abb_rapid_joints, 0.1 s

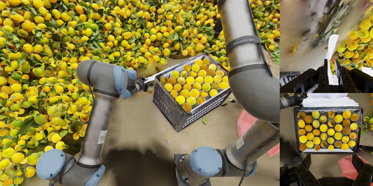R joints -90 -98 -64 -109 90 -32, 531 -452 632, -1 0 -100, 51 -86 0, 87. L joints -108 -148 -82 -158 -72 49, 686 -125 79, 71 -54 -45, 69 42 59, 18. Camera -154 -26 1125, 57 -3 -82, -2 -100 2
T_ROB_R: MoveAbsJ [-89.9,-98.3,-63.6,-108.6,90.3,-31.8], vmax, fine, tool0;
T_ROB_R: g_MoveTo 87.3;
T_ROB_L: MoveAbsJ [-107.8,-147.8,-82.0,-158.5,-72.3,49.4], vmax, fine, tool0;
T_ROB_L: g_MoveTo 17.8;

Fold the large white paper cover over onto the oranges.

T_ROB_R: g_MoveTo 87.4;
T_ROB_L: MoveAbsJ [-107.1,-146.7,-82.8,-155.6,-73.3,53.8], vmax, fine, tool0;
T_ROB_L: g_MoveTo 18.0;
